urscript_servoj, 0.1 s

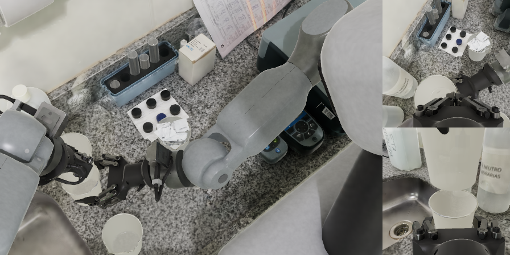R joints 7 62 -80 110 77 0 38, 451 185 46, 56 70 -44, 78 -63 0, 72. L joints 83 58 -42 -119 -98 20 25, 413 156 202, 23 -36 -91, -91 -41 -7, 4. Camera -8 238 1016, 38 -30 -87, -62 -79 0
servoj([0.1214, 1.0781, -1.3889, 1.9169, 1.3422, -0.0076, 0.6642]) # right
rq_move(51) # right
servoj([1.4425, 1.0085, -0.7368, -2.0760, -1.7020, 0.3527, 0.4281]) # left
rq_move(244) # left

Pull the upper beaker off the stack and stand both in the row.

rq_move(83) # right
servoj([1.4259, 1.0221, -0.7294, -2.0710, -1.7102, 0.3511, 0.4368]) # left
rq_move(255) # left
